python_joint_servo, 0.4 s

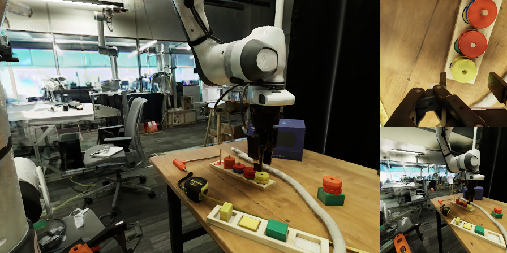R joints 5 18 -7 -126 2 144 78, 556 -20 61, -1 0 -100, 99 14 -1, 54. Camera 64 -303 290, 63 75 -21, 76 -65 -3
arm.servo_j([0.092, 0.315, -0.122, -2.196, 0.040, 2.513, 1.363])
arm.gripper.move(0.054)

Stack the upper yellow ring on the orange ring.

arm.servo_j([0.090, 0.340, -0.118, -2.198, 0.045, 2.540, 1.358])
